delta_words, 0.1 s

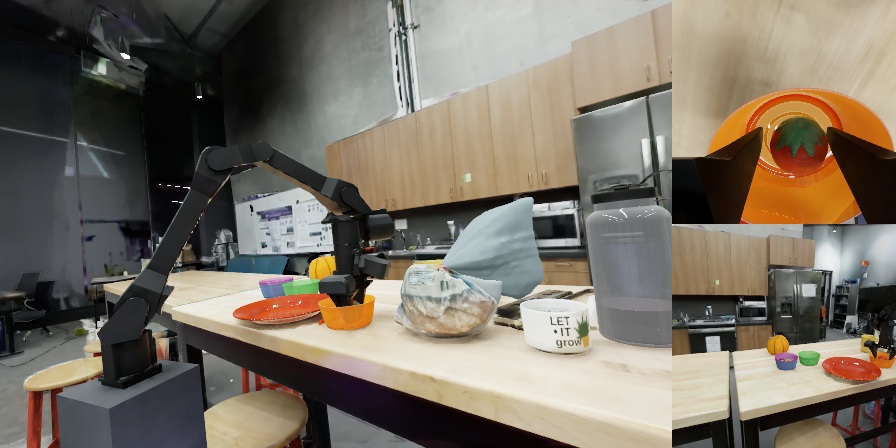R 18 169 682, -1 100 0, -39 0 -92, 59. Camera 191, 0 -3 100, 99 11 0

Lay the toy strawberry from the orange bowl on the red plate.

R left 1 near 1 tipaway 0 close 1
